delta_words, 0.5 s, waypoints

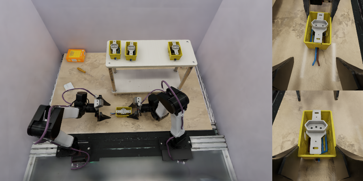R -24 949 382, -98 18 -4, -4 1 100, 61. L -153 926 379, 95 28 11, 13 -4 -99, 86. Camera 983, 2 87 50, 100 -3 0

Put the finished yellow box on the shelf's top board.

R right 4 up 37 near 2 tipaway 0 close 10 L left 32 up 23 near 21 tipnear 5 ccw 18 tipleft 9 open 1
